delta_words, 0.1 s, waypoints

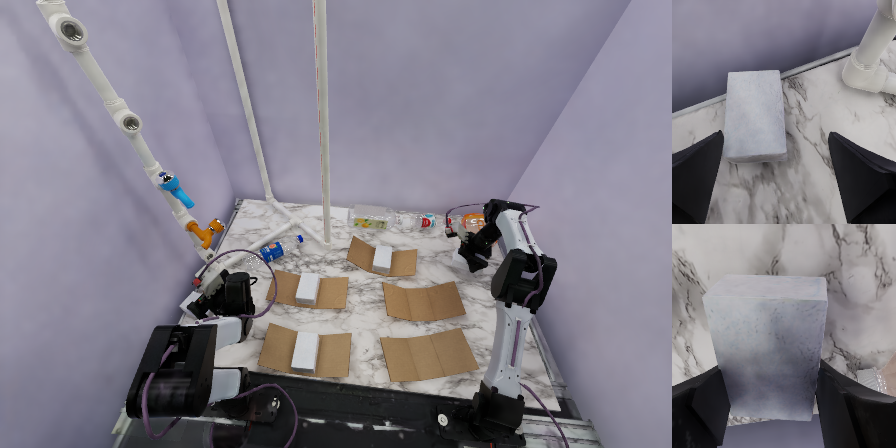R 495 790 565, -25 97 6, 39 4 92, 61. L -373 771 407, -83 28 47, 49 -2 87, 87. Camera 851, 1 73 69, 100 -2 0

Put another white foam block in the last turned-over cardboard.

R left 1 up 6 away 1 tipaway 1 close 7 L left 13 down 2 near 12 ccw 3 tipleft 2 open 1
